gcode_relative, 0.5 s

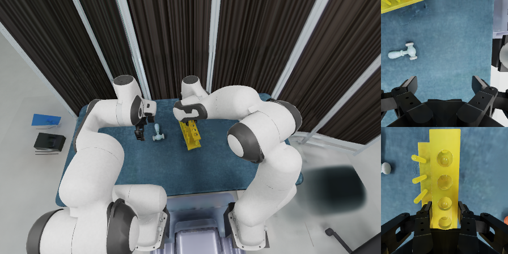R 474 28 178, 0 1 -100, 29 -96 -1, 36. L 327 256 315, -1 0 -100, -100 -2 1, 85. Camera -195 17 1118, 56 1 -83, 0 -100 -2

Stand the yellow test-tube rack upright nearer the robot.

T1 G91 G1 X0.4 Y0.3 Z0.5 A0.0 B0.0 C0.0 S0.3
